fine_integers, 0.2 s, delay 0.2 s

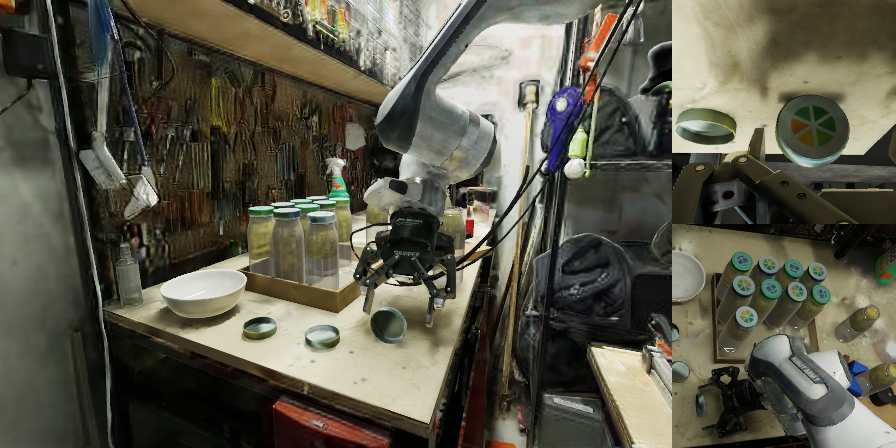R 445 63 35, -2 64 -77, -100 -3 0, 88. Camera 311 492 262, 46 -87 -19, -88 -47 -1
44486,6311,3512,-18495,18000,6697,8769

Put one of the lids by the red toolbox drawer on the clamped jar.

45566,5775,2252,-17735,17562,7299,8777
